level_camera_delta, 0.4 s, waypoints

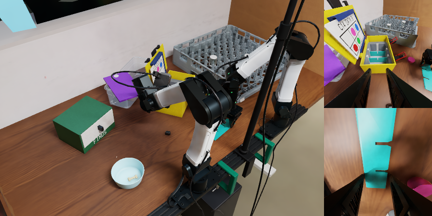R 287 867 897, 4 100 -4, -71 6 71, 51. L 11 717 915, 33 42 84, 93 1 -37, 30. Camera 881, 0 66 75, 100 0 0

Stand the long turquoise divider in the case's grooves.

R502492499499500498485 L500500500500500500501
